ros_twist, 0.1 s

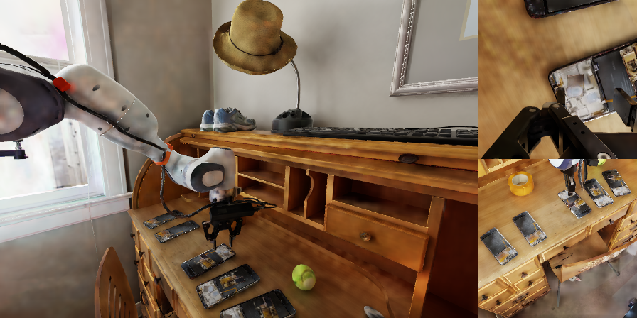R 684 -220 212, -1 -1 -100, -83 55 0, 50. Camera 232 -642 638, 78 60 -19, 61 -79 0

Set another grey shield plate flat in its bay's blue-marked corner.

twist: {linear: {x: 0.002, y: -0.004, z: 0.002}, angular: {x: 0.00, y: 0.00, z: 0.00}}
gripper: {position: 0.050}
